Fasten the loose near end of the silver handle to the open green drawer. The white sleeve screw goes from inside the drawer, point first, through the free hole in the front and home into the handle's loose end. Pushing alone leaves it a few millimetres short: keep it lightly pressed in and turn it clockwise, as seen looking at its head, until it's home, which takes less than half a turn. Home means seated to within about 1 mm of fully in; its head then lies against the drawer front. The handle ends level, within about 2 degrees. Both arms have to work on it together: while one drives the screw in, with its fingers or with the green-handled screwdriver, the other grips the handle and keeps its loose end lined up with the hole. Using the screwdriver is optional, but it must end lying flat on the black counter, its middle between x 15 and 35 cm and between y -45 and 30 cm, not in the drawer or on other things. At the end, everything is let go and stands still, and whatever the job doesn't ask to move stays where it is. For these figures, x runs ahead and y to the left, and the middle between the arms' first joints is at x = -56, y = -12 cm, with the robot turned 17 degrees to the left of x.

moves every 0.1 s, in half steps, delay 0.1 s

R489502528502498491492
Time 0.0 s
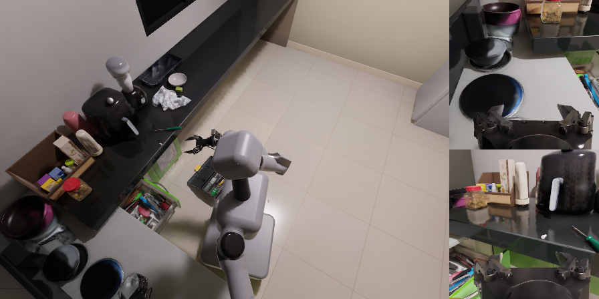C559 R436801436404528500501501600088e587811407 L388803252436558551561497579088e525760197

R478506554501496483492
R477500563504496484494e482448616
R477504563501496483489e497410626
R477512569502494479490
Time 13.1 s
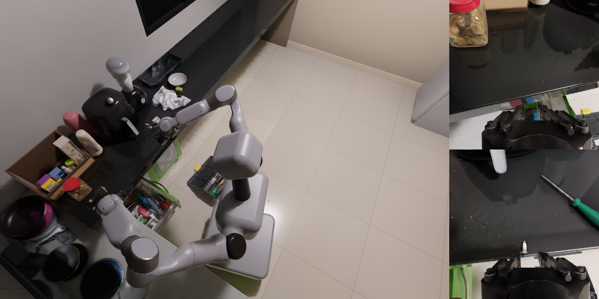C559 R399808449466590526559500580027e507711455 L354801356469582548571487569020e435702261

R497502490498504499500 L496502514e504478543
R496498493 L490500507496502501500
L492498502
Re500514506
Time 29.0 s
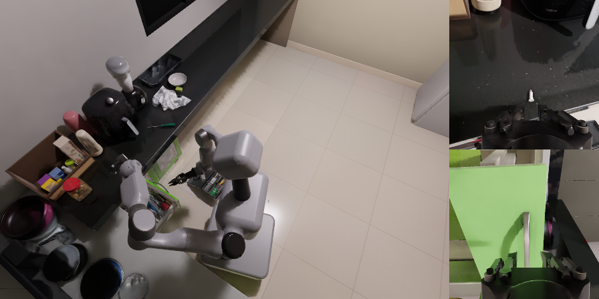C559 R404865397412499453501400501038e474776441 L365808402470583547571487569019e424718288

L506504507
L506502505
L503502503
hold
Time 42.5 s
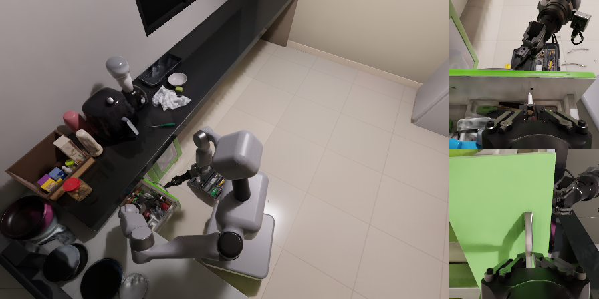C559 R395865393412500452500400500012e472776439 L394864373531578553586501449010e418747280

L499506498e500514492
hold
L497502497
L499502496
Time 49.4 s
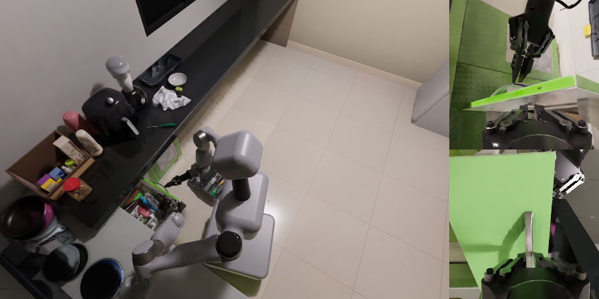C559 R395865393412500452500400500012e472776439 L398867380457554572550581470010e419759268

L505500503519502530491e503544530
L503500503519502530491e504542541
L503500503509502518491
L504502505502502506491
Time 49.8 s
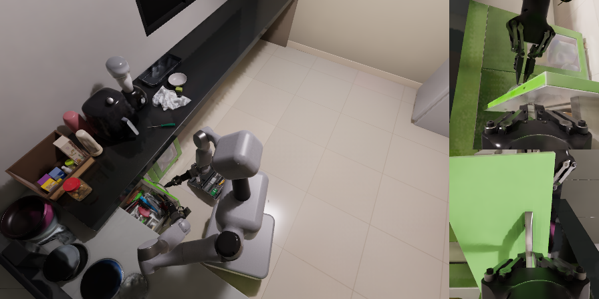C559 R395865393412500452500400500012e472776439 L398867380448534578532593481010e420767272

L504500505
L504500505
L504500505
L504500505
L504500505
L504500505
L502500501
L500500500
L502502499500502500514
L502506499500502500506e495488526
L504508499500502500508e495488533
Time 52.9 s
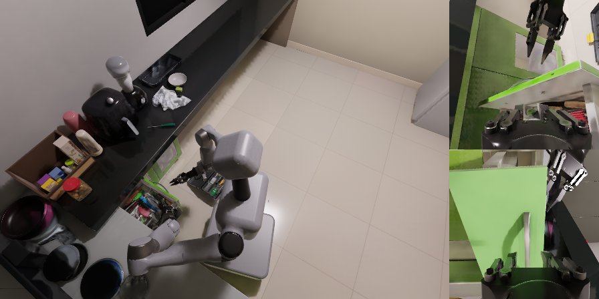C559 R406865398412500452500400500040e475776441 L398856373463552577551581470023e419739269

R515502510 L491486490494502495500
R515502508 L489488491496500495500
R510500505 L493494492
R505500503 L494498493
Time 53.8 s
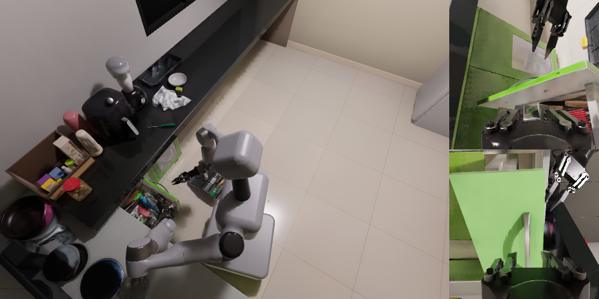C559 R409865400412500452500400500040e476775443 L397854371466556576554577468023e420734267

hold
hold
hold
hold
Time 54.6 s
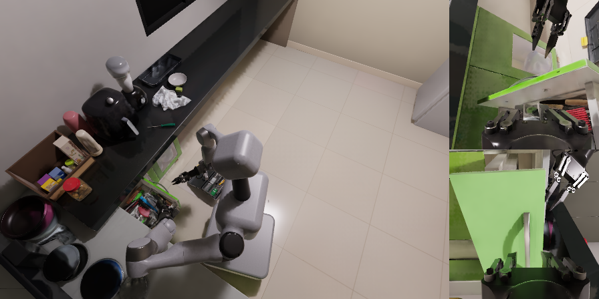C559 R409865400412500452500400500040e476775443 L397854371466556576554577468023e420734267

hold
hold
hold
hold
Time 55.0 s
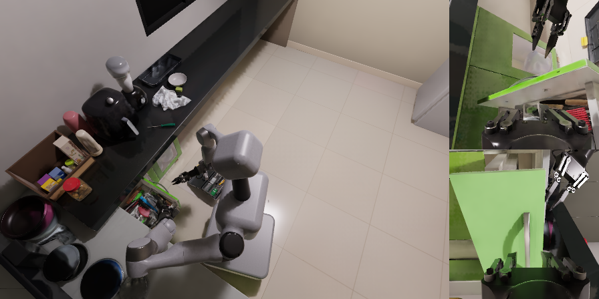C559 R409865400412500452500400500040e476775443 L397854371466556576554577468023e420734267

done
